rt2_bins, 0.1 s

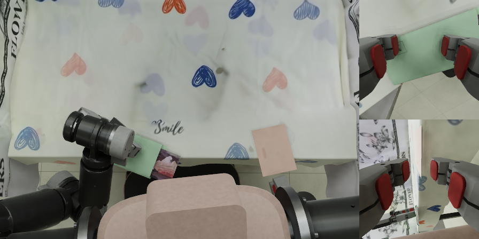R 98 -274 9, 97 18 -15, -15 0 -99, 46. L 270 165 22, 9 -9 -99, -75 -66 -1, 90. Camera 81 16 1173, 19 -2 -98, -11 -99 0

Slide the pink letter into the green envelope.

0 128 127 128 128 128 128 147 128 128 128 128 128 128 40
